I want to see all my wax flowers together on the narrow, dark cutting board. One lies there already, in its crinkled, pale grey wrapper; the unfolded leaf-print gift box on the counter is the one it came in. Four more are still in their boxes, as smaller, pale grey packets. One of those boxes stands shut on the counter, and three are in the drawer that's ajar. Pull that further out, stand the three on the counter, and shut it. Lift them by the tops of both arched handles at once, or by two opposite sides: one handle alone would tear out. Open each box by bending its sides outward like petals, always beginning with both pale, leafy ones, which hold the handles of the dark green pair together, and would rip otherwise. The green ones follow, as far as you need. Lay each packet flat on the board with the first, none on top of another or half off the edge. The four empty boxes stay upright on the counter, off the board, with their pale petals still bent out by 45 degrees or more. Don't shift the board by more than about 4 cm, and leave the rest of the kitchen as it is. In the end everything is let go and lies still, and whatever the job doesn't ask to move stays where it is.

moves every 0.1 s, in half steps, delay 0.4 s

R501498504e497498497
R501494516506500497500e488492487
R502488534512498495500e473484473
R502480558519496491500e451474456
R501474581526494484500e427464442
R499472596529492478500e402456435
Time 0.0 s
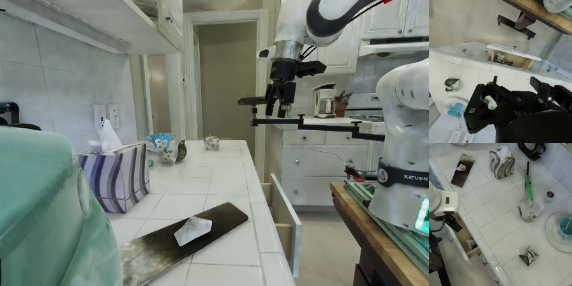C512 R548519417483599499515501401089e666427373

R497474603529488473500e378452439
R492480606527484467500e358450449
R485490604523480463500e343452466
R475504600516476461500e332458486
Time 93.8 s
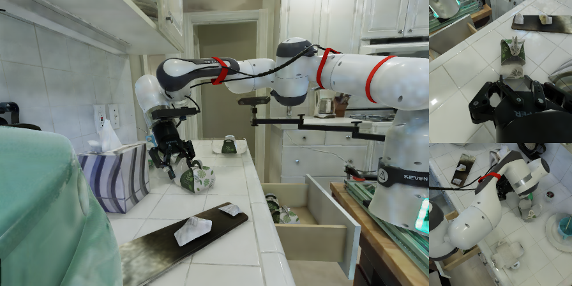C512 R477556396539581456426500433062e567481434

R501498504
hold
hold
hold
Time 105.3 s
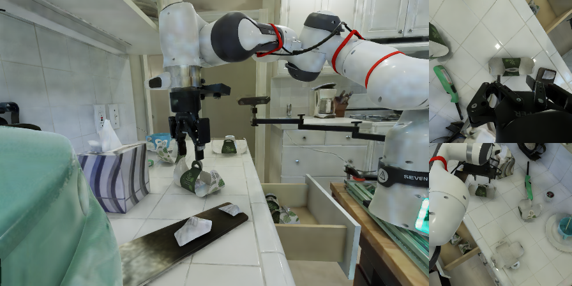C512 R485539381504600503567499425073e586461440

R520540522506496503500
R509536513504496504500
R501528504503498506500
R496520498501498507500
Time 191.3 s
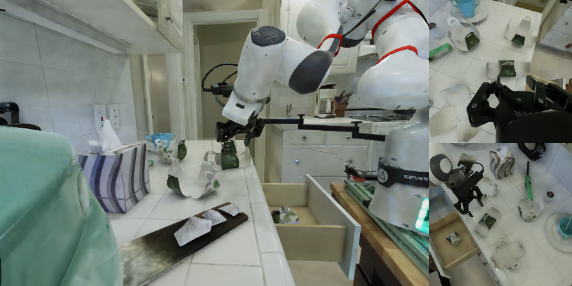C512 R516539415485579560596496529073e618436432

R493488498502494509500
R497492500500496506500
R499498499
hold
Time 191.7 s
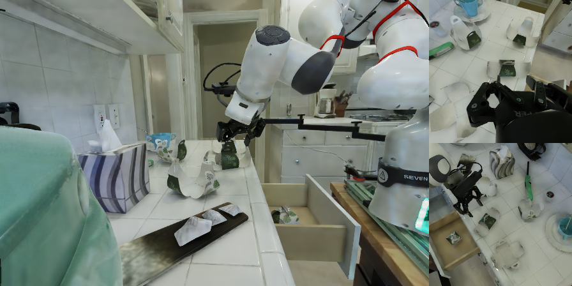C512 R515538414481578559595499532073e621437433

hold
hold
hold
R492510515
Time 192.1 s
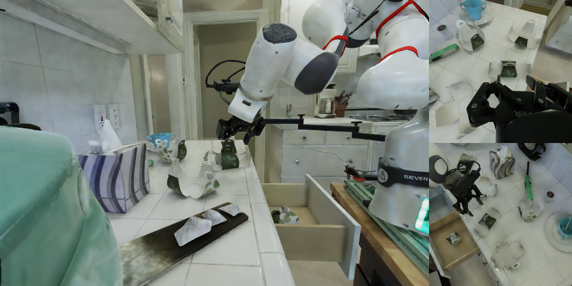C512 R515538414479578559594500533073e622436432

R486520532
R481530547
R478536559500504497500
R475536561
R472536561
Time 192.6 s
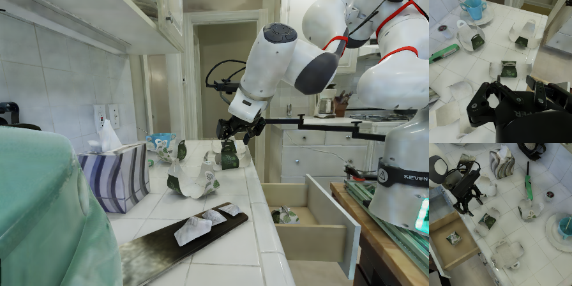C512 R515538415478578559594501534073e623437433

R468534557
R467534555
R471530543
R476528533
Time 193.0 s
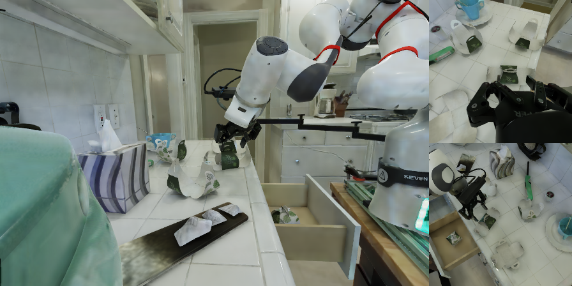C512 R513543424479578559595501533073e622439434

R482520519
R484514512
R487508507
R488506505
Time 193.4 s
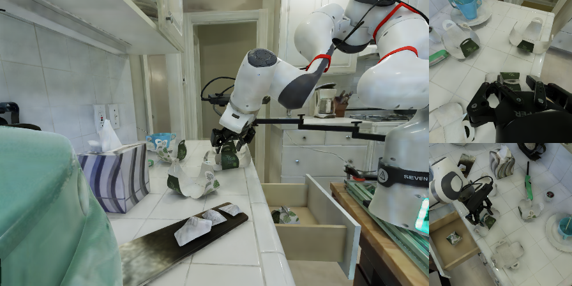C512 R510548430479579558595501532073e621440436

R488504505
R491504505
R491502505503502500465
R496500504503502500465
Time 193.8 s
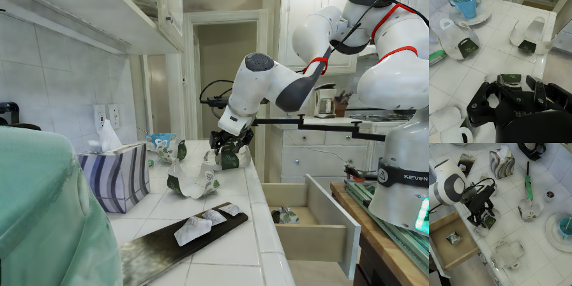C512 R510549431479579558595501532073e619441436

R497498506496502498469
R500498506487502495479
R501500507472502490484
R502500511458502484484
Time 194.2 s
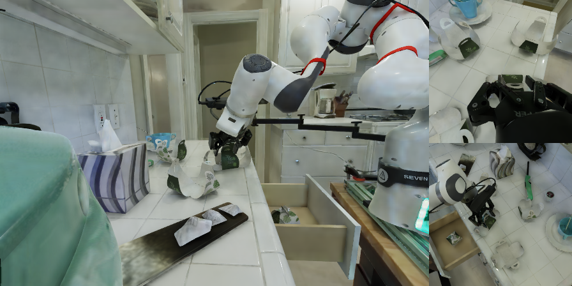C512 R508549432479578559595500533060e618440436

R504502516447502484484
R504504516440502482490
R502508511436500483490
R503512506434498485490
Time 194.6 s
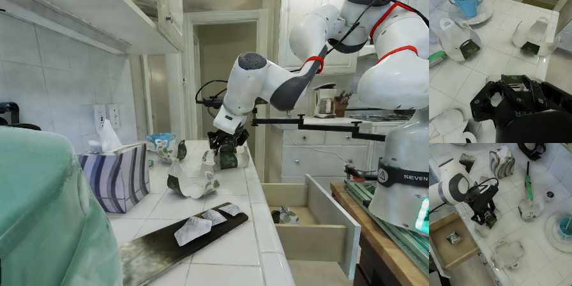C512 R507549433483582554595499532054e618441437

R500514500434498485490
R503514497434498485490
R504514496434498482490
R505516493436496481490
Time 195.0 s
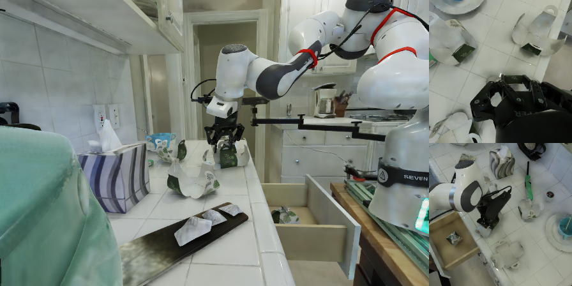C512 R506548438492595529595498530054e622447442

R502514485450494484490
R501516480451494485490
R502516479448494485490
R505514479454494485490
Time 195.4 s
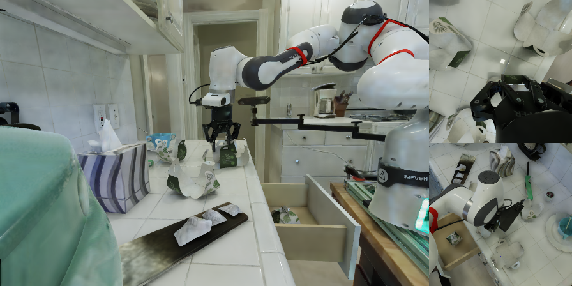C512 R506549441498600507596500529054e623455446

R506514483455494487490
R508514482457494488490
R509512478462494489490
R511510476468492492490
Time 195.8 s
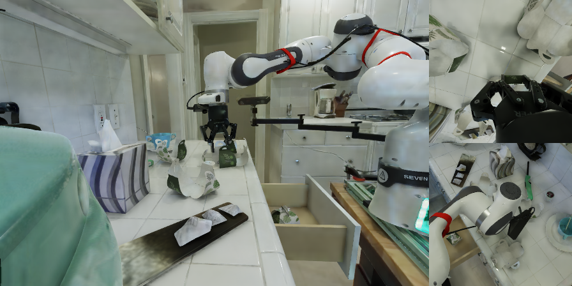C512 R505550442504599489596500529054e620462450

R512508475475492493490
R515506472479492495490
R517504474482492495490
R519504474482492495490
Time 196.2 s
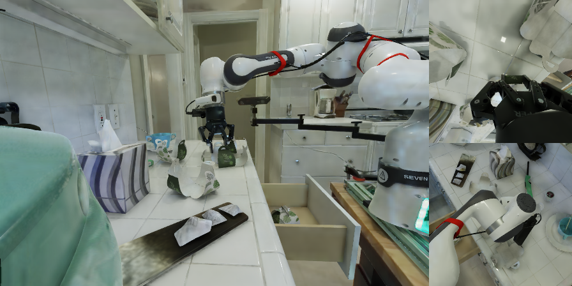C512 R504552444507597476596500528054e617467452

R516504479486494497490
R509502486490496498490
R506500492
R502498496
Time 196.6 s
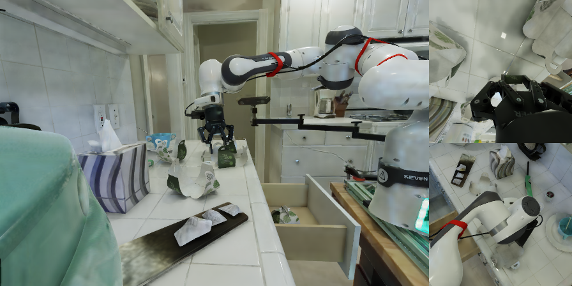C512 R505552442509596472595499530054e616469453

R500496497
R500496500
R500496500
hold
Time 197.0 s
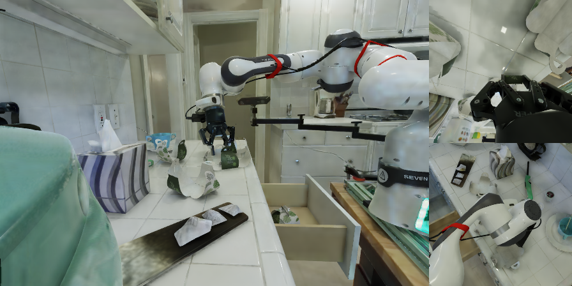C512 R506553440511594468595500532054e616471454

hold
hold
hold
R503500503500502500515
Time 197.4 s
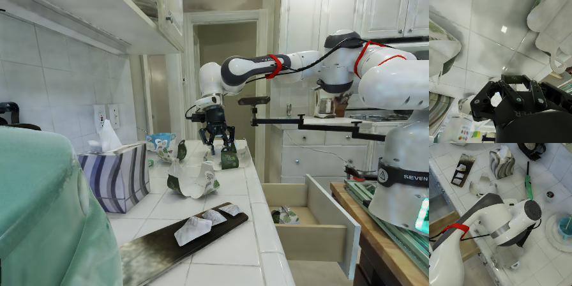C512 R506552440511594467595500532054e616471454

R503500503500502500515
R503490500500502500515
R504482496500502500506
R512460475
R520444454
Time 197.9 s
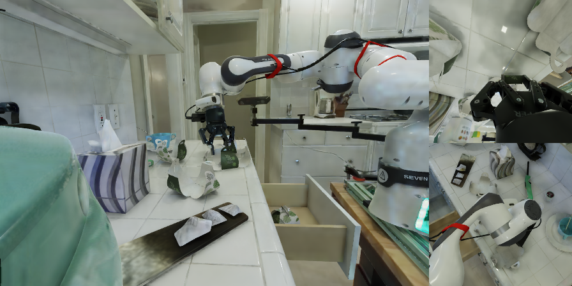C512 R505552440511594467595500532063e616471454

R531452430
R539468418
R541486429
R536510439
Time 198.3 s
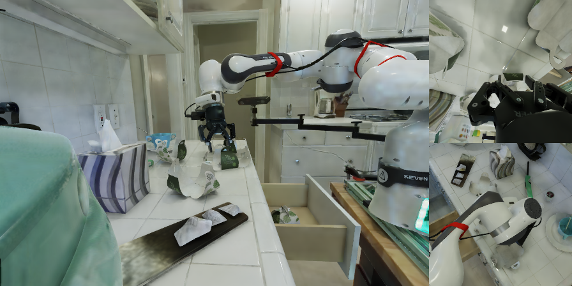C512 R505547436510594466595502532069e618470453

R530528450
R518534467
R512536481
R503530494504504504500
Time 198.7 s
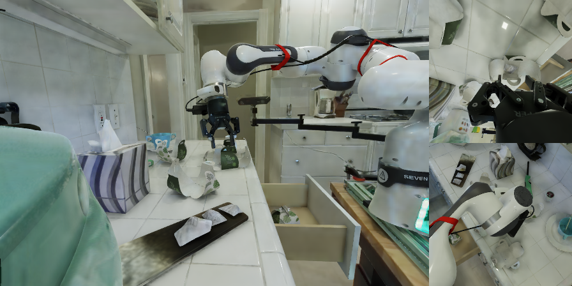C512 R510544426512593466594500533069e620469453

R500524503506504503500
R495518507506504503500
R494514508507504505500
R494512508505504506469
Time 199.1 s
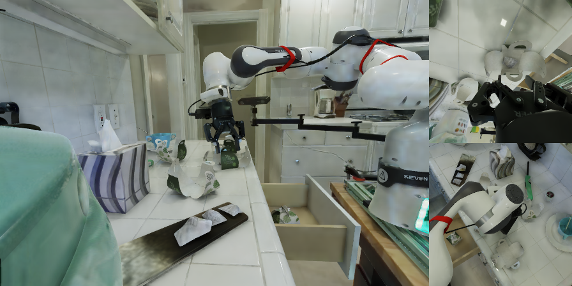C512 R513547420513593465594499533069e622469453

R494510508505504506469
R495510507512504508473
R500508503518502508483
R502508496533502513486
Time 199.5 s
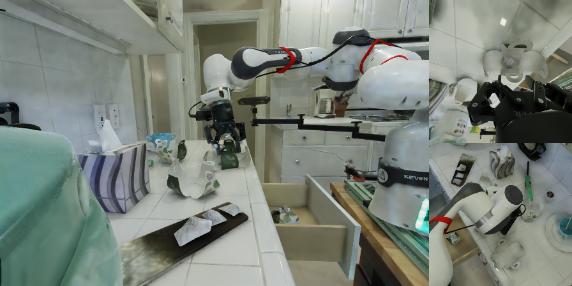C512 R513548420513593465594499533066e622469453

R503508492545502516486
R508508488555500518486
R510508488559500519490
R513510488559500519490
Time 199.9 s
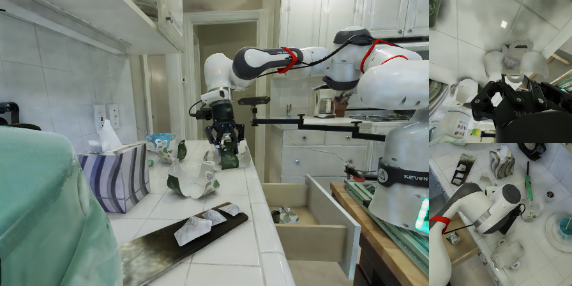C512 R512548420509596472595500532052e624467452

R513510491559500519490
R513510493559500519490
R513508496559502519490
R511508498559502519490
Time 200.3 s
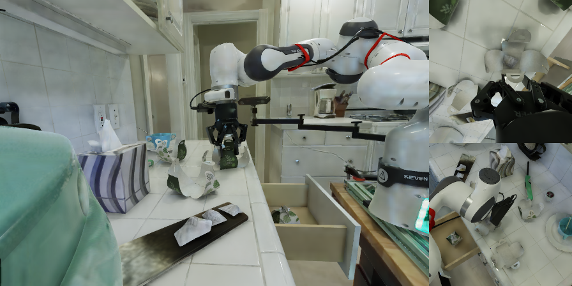C512 R512548417501600495595500532052e625461450

R511508498557502521490
R506504500542502516490
R501502499540502514490
R497502497542502516490
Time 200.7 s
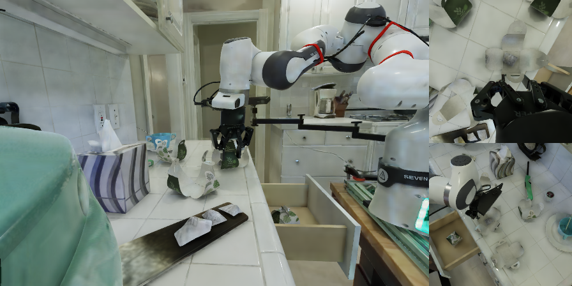C512 R514550414492597525595500532052e624450444

R493500495536500516490
R493500495536500516490e452452451
R492498497535502514490
R492498500528502512490
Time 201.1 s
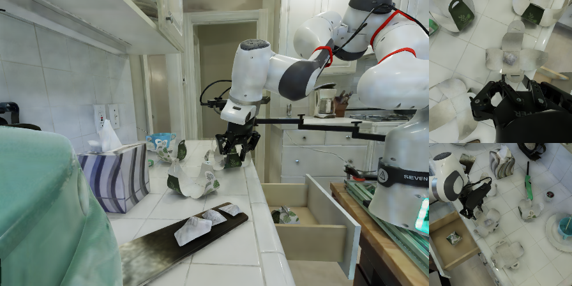C512 R516551414487591540595499532052e621443439

R490498498524502511490
R489498502517502509517
R488496505512502508517
R488496505508502506517
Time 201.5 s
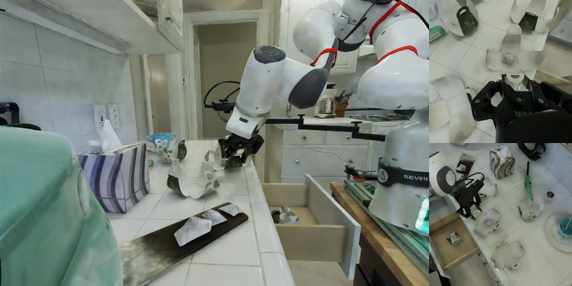C512 R516552412483583553595499532052e616438434

R487496504507500507508
R486496502505500506500
R487496501505500506500
R489496500504500504500
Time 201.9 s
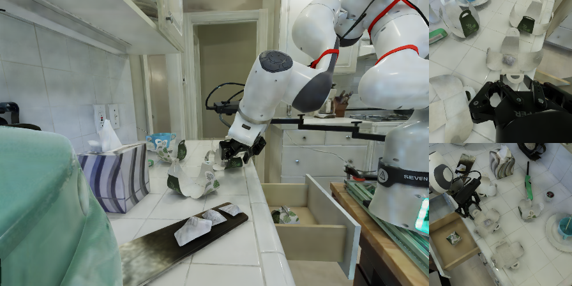C512 R517552412482580558595498532070e613436431

R490496501
R493496501
R496496504
R497498503
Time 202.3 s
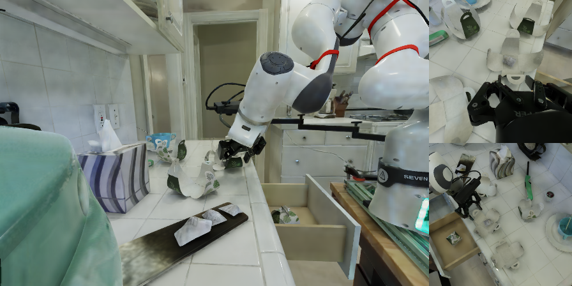C512 R516552412480578559595499532069e612435430

hold
hold
hold
hold
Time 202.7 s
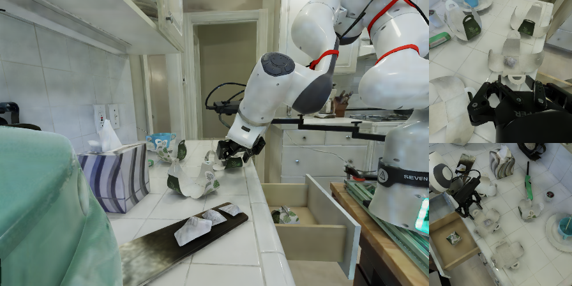C512 R515552413480577560595500532069e611435430

R503470492483500494500
R505440485468500489500
R506416483453500484500
R508406485444500484500
R504428507441510489500
R499452523444522492500
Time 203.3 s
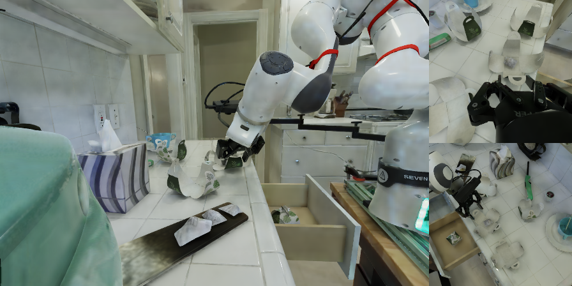C512 R515549412482580558595499531069e614436431

R494474538446530495494
R490488545449532495494
R487494550449534495492
R485496555451534494500
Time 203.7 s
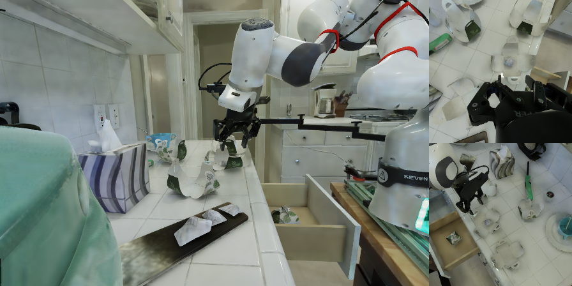C512 R514539413490592539597500525069e623440436

R484502550452534495495
R483508546453534497500
R488532525465528497500
R491552505475524499500
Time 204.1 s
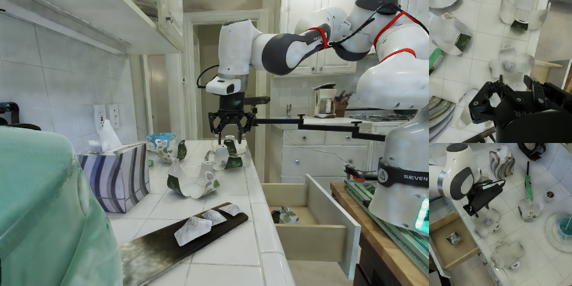C512 R512538422497598520600502505060e626447441

R492566488484516501500
R491568481489508502500
R489566485493502504500
R491566487494500505500
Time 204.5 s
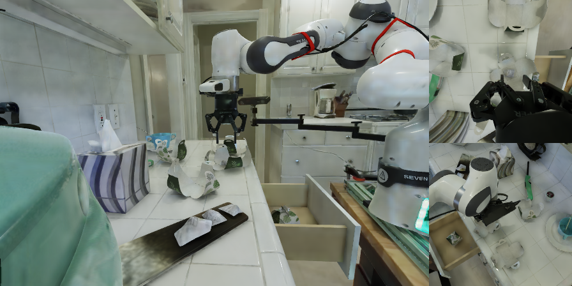C512 R511542430501600505599500488057e626452445

R492558488494500505500
R493550487493500507500
R493530487493500507495
R495516486494498505495
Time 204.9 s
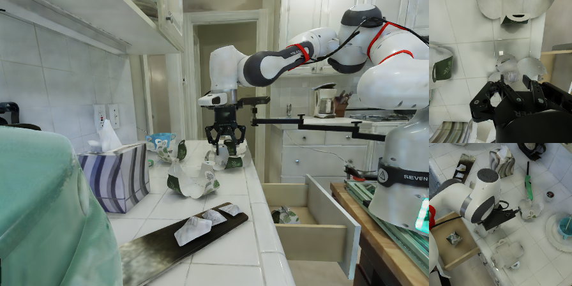C512 R510554429502600503599498484057e623456447

R495506486494498505500
R495502486494498505500e510518507
R495502486494498505468
R495502486494498505468
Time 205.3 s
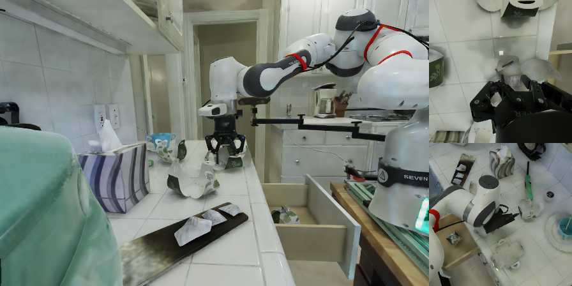C512 R510559429502600502599498484052e622457448

R496502487496500504472
R503504489496500501480
R505504490496500501480
R505502493499500501480
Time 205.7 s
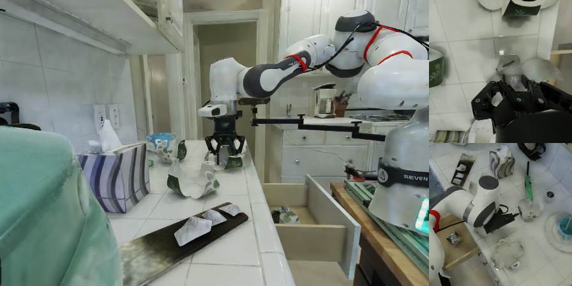C512 R509559429501600502599500484040e622458449

R506502495
R507502496
R507502499
R507502499
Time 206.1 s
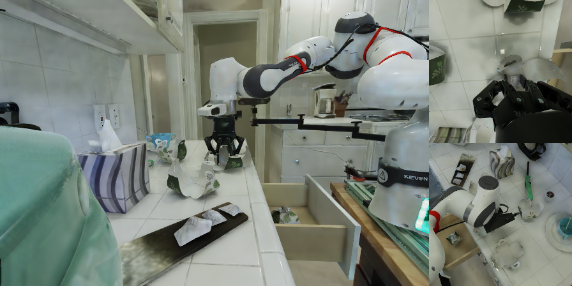C512 R509559428500600501599500484040e622459449

R507486499
R506470500
R504434502
R501400504
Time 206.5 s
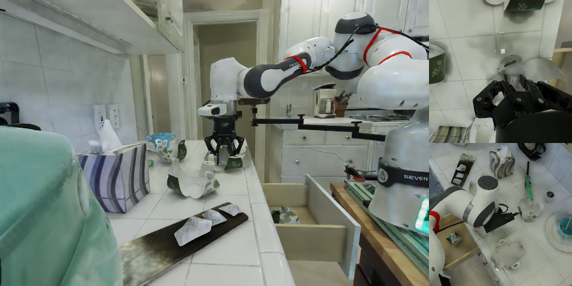C512 R509559427500600500599501484040e623460449

R501370507
R502356509
R502392511
R502430514500496494490
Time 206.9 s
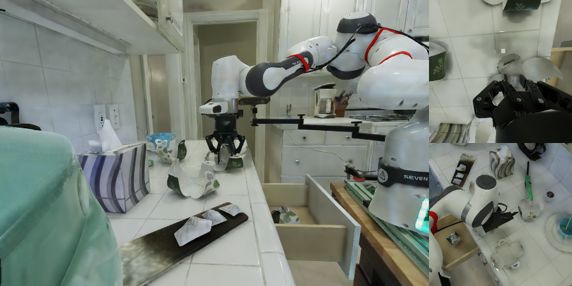C512 R509552426498600500599502484040e625458448

R502464514502496493490
R502478514502496493490
R501478513502496493490
R501478513500496494490
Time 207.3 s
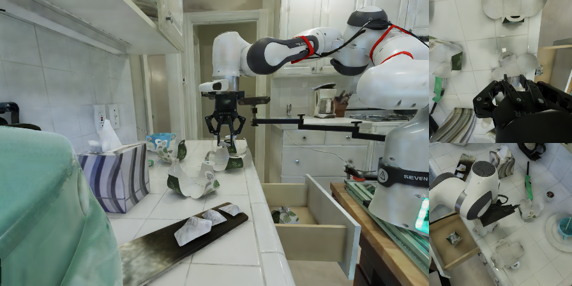C512 R509539426497600500598503483040e628456447

R498478513
R497482508
R498490504
hold
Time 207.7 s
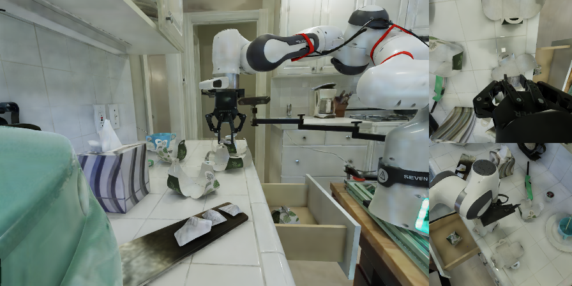C512 R510538427498600499599501484040e628455447

hold
R497504497
R497504497
R499504499
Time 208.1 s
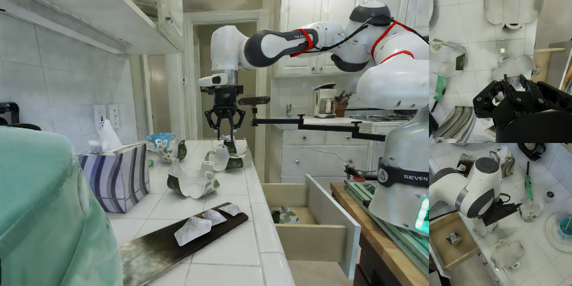C512 R510536428500600500599500485040e628453446

hold
hold
hold
R499504499
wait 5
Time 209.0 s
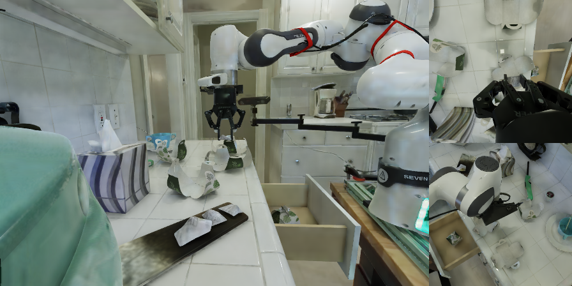C512 R510536428500600500599500485040e627453445

hold
hold
hold
hold
hold
